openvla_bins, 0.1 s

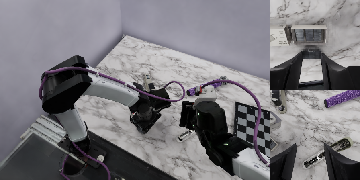R 211 88 662, 1 -44 90, 100 -1 -2, 55. L 33 167 766, 17 46 87, 74 53 -42, 37. Camera 726, -1 -61 -79

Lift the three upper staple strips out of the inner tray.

128 128 128 128 128 128 167 128 128 128 128 128 128 105
